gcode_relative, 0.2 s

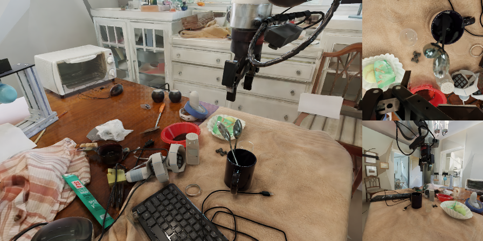R 541 -9 268, 0 0 -100, 14 99 1, 88. Camera 378 533 518, 46 -72 -51, -85 -53 -2

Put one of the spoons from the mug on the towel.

G91 G1 X-1.0 Y-0.2 Z-1.6 A0.1 B-0.3 C-0.4 S85.2
